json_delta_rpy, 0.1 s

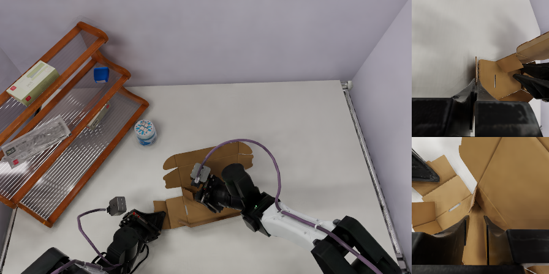R 320 9 47, 35 77 -54, 92 -40 3, 27. L 276 128 19, 86 -30 -41, 11 -67 73, 1. Camera 58 13 918, 46 -3 -89, -4 -100 1

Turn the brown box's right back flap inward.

{"right": {"position": {"x": -0.9, "y": 2.9, "z": -0.1}, "grip": 0.44}, "left": {"grip": 0.00}}
